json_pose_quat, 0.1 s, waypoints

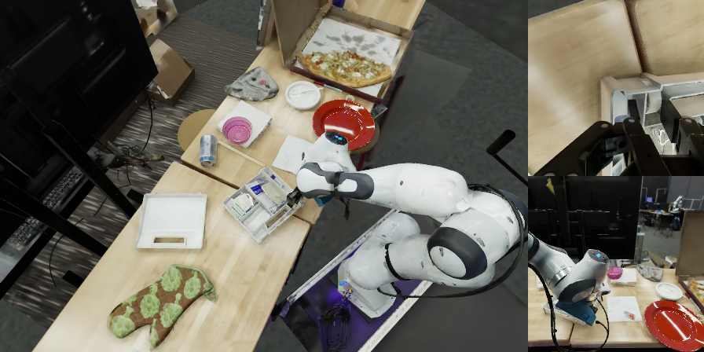R 322 39 44, 4 35 -94, -6 94 35, 27. Camera 19 429 1169, 36 -30 -89, -64 -77 0
{"arm": {"position": [0.322, 0.039, 0.044], "rotation": [0.024, -0.025, 0.984, 0.176], "gripper": 0.027}}

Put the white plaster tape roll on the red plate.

{"arm": {"position": [0.322, 0.039, 0.039], "rotation": [0.028, -0.025, 0.984, 0.175], "gripper": 0.026}}
